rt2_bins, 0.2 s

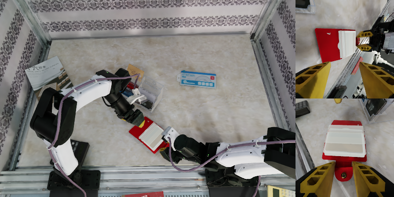R 124 -57 29, 41 61 -68, 77 -63 -10, 37. L 203 60 94, -40 -51 -76, -52 -56 64, 62. Camera -159 -12 942, 49 2 -87, -1 -100 -4

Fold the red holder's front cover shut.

0 128 128 128 131 132 128 182 131 134 120 127 128 128 89
